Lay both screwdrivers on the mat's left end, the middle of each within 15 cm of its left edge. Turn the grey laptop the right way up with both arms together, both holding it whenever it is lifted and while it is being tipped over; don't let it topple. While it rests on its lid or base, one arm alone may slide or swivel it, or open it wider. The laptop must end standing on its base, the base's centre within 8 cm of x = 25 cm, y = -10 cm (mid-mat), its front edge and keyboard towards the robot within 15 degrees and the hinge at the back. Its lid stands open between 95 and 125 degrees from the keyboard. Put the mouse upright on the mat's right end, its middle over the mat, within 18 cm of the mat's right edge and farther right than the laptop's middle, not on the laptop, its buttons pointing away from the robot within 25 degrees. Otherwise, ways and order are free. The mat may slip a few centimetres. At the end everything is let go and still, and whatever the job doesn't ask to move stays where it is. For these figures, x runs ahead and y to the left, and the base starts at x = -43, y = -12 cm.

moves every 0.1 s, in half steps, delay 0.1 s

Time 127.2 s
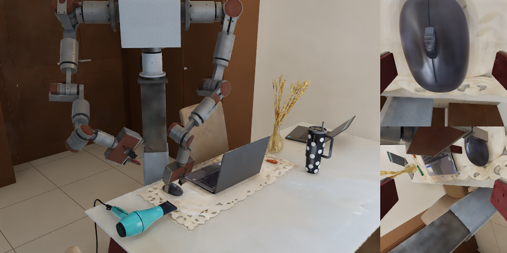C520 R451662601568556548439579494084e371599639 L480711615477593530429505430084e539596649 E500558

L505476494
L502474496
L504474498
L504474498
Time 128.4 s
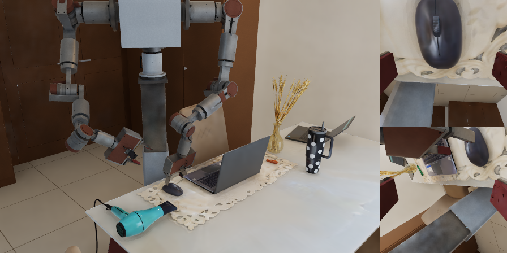C520 R451662601568556548439579494084e371599639 L482700614477593530429505430084e547598651 E500558

hold
hold
hold
hold
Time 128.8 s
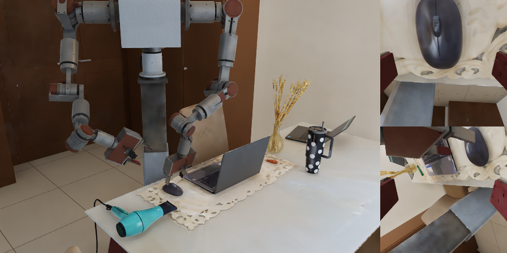C520 R451662601568556548439579494084e371599639 L482700614477593530429505430084e547598651 E500558

hold
hold
hold
hold
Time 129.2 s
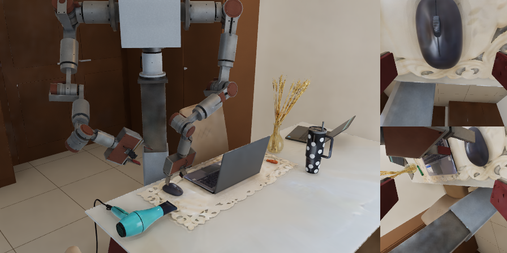C520 R451662601568556548439579494084e371599639 L482700614477593530429505430084e547598651 E500558

done
